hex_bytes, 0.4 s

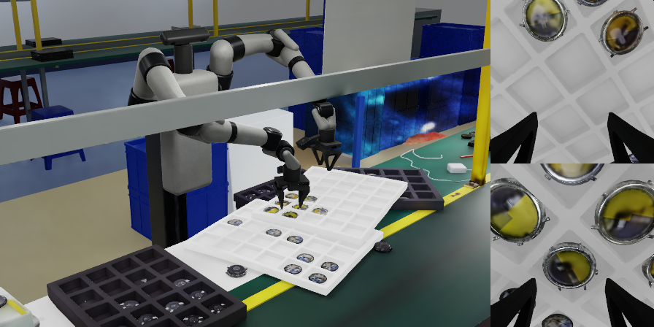R 149 752 1669, 0 100 1, 98 0 20, 59. L 280 682 1854, 0 100 0, -39 0 92, 60. Base. Camera 833, 0 34 94, 100 0 0

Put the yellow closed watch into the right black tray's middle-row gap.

7E97EA8AD8077FC81C56880080080080080080054C800800800
